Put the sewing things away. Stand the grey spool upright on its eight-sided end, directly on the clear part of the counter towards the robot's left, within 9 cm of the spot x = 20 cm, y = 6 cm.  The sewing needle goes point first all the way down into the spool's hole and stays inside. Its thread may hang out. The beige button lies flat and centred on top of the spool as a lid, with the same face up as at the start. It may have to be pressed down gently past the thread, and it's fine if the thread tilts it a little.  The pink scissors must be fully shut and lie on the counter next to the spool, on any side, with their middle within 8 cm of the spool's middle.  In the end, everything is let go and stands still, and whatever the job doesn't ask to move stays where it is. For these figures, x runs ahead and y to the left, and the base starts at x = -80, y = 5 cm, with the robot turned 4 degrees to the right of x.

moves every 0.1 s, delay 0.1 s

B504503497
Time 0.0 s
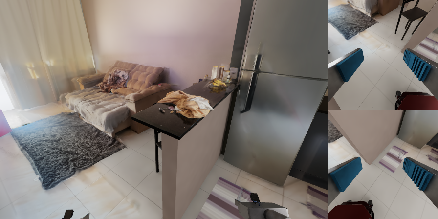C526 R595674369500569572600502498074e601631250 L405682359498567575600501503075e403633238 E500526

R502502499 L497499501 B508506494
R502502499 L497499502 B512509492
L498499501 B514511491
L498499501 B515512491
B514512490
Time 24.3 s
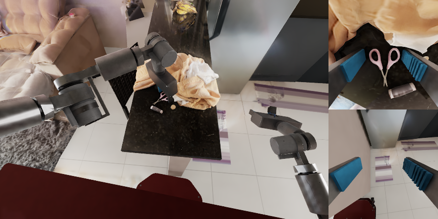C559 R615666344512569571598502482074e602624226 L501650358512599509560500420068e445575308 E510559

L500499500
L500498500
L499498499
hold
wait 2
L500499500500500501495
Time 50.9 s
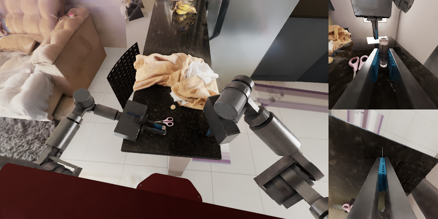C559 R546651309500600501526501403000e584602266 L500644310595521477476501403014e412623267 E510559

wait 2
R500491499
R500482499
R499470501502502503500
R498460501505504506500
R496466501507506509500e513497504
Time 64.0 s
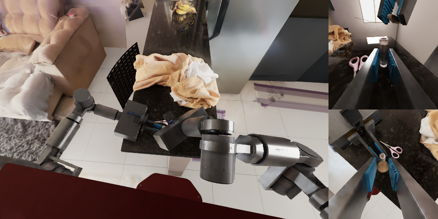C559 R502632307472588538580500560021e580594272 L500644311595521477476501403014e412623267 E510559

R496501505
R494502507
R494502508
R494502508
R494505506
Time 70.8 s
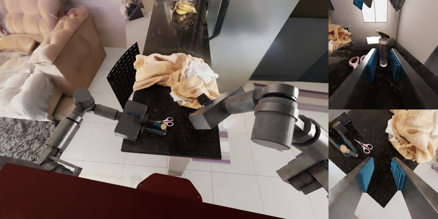C559 R528624318472588538580500559031e596595272 L500644311595521477476501403023e411623267 E510559

hold
L496500501
L492500502
L483499505
L475498506
L468494508
L464490509
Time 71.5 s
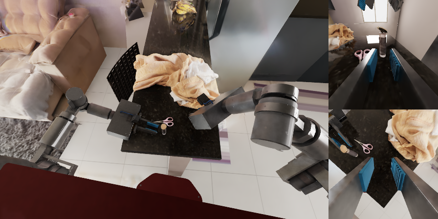C559 R528624318472588538580500559031e596595272 L491644312595521477477500403023e407622268 E510559

L465485509
L467480509
L473481507
L478482506
L485488504
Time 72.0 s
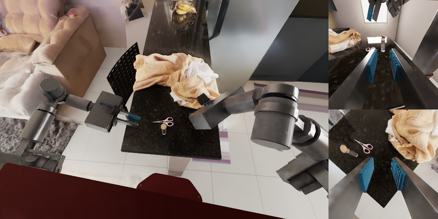C559 R528624318472588538580500559031e596595272 L474636316595521477477500403023e397619271 E510559

L492493502
L496496501
hold
hold
hold
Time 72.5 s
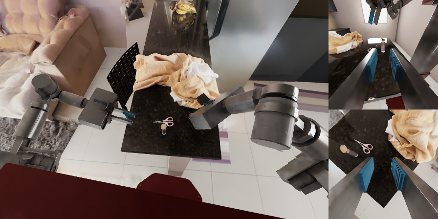C559 R528624318472588538580500559031e596595272 L471633317595521477477500403023e395618272 E510559

hold
hold
hold
hold
hold
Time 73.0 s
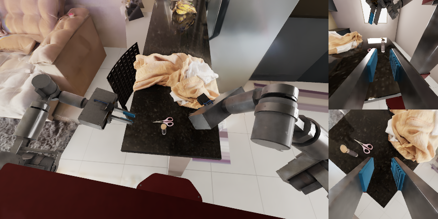C559 R528624318472588538580500559031e596595272 L471633317595521477477500403023e395618272 E510559

hold
hold
hold
hold
hold
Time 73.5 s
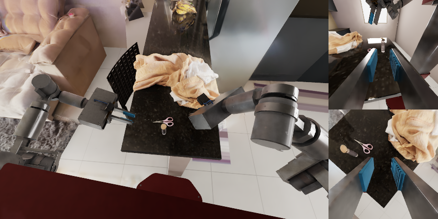C559 R528624318472588538580500559031e596595272 L471633317595521477477500403023e395618272 E510559

done
